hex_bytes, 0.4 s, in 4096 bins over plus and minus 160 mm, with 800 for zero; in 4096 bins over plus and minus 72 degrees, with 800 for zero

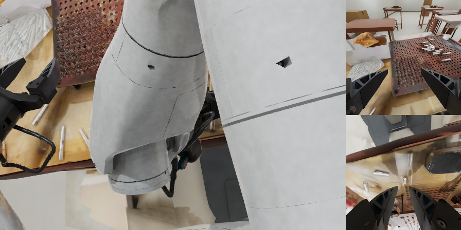R -273 666 114, 3 92 38, -100 0 9, 27. L -577 564 166, 9 59 80, 99 0 -12, 90. Camera 709, -46 88 9, 89 47 0

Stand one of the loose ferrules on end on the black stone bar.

83D8288707E97EE7D8B27800800800800800800000
